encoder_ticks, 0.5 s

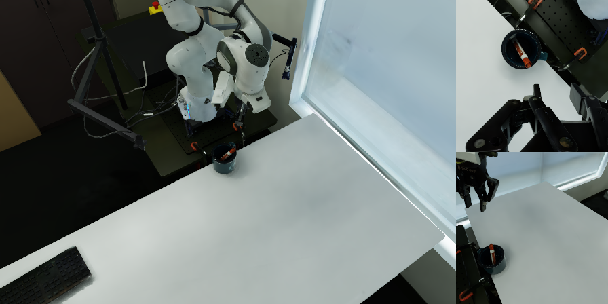R joints 9 -32 -9 -154 -4 110 -42, 297 4 294, -23 1 -97, -69 70 17, 42. Camera 1019 -500 1237, -52 32 -79, 54 84 -1
2154,1679,1946,296,2000,3298,1571,42

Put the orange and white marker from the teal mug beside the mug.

2167,1772,1885,129,1882,3631,1365,42
